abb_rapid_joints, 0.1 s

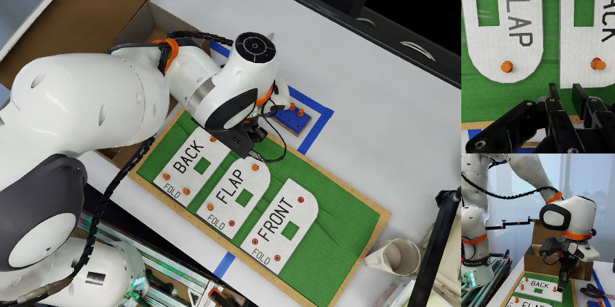R joints 17 6 -34 -142 5 138 -9, 411 -126 104, -16 6 -99, 21 98 2, 22. Camera 142 -297 1051, 22 17 -96, 45 -89 -5
MoveAbsJ [17.0,5.5,-33.9,-141.9,5.1,137.7,-9.3], vmax, fine, tool0;
g_MoveTo 21.6;

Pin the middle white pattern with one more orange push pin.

MoveAbsJ [15.5,22.3,-30.2,-120.9,13.1,128.6,-12.3], vmax, fine, tool0;
g_MoveTo 21.3;
